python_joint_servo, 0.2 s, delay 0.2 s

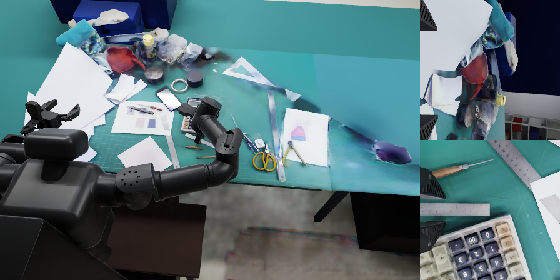R joints -91 -74 103 -105 -33 46 53, 456 -370 16, 7 16 -98, 93 -36 1, 32. L joints 7 7 13 -155 13 69 -10, 481 223 200, 95 -17 -28, -16 -99 3, 108. Camera -351 -492 1257, 54 5 -84, 9 -100 0
right.servo_j([-1.582, -1.293, 1.806, -1.836, -0.568, 0.802, 0.929])
right.gripper.move(0.032)
left.servo_j([0.120, 0.129, 0.227, -2.714, 0.230, 1.205, -0.176])
left.gripper.move(0.108)

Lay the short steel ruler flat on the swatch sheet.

right.servo_j([-1.580, -1.288, 1.808, -1.828, -0.569, 0.800, 0.936])
right.gripper.move(0.000)
